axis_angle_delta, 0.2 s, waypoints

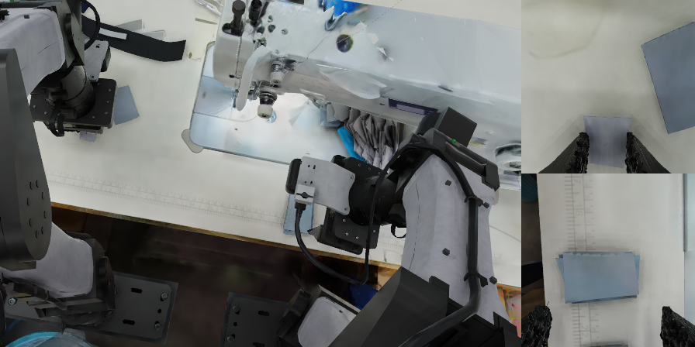R 171 -139 49, 5 37 -93, 100 -5 4, 70. L 237 210 13, 1 0 -100, 12 -99 0, 26. Camera -3 -2 708, 30 -7 -95, 17 -98 12

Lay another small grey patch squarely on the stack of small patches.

right position: -0.1 -5.8 1.9; rotation: -0.32 0.29 -0.90 15.0; gripper: 6.9
left position: 0.0 0.0 0.0; rotation: -0.11 0.60 -0.80 0.7; gripper: 2.0
